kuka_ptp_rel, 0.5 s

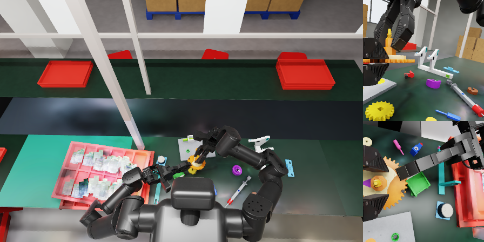R joints -59 -40 56 -121 -14 76 82, 364 -43 178, -25 43 -87, 97 6 -25, 40. L joints 9 49 -20 -124 -41 -24 -17, 332 4 155, 43 -88 -20, -25 10 -96, 7. Camera -89 12 1319, 53 3 -85, 3 -100 -2

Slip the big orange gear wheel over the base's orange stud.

R: PTP_REL {A1 -7.34, A2 -2.35, A3 -1.25, A4 -2.29, A5 -4.86, A6 5.60, A7 1.11}
R: GRIP(40.7)
L: PTP_REL {A1 -0.48, A2 1.81, A3 1.47, A4 1.32, A5 1.65, A6 -2.28, A7 1.06}
L: GRIP(0.0)
